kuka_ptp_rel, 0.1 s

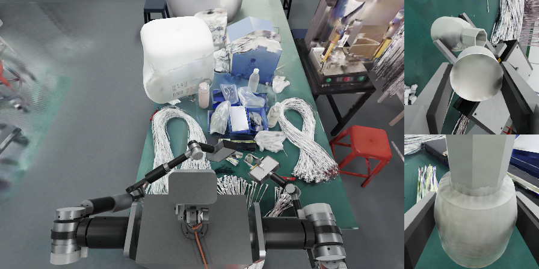R joints 86 -67 -91 -95 77 39 -69, 484 -285 88, 74 56 -36, 64 -76 14, 43. L joints -114 -105 149 -84 -32 56 -68, 464 -213 168, 12 -82 -56, 5 -56 83, 30. Camera -147 -21 1301, 55 0 -84, 1 -100 0

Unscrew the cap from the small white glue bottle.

R: PTP_REL {A1 0.07, A2 0.45, A3 0.33, A4 0.52, A5 1.14, A6 0.26, A7 -0.69}
R: GRIP(32.1)
L: PTP_REL {A1 0.52, A2 -0.01, A3 -0.26, A4 0.46, A5 -1.00, A6 -1.71, A7 1.50}
L: GRIP(23.7)
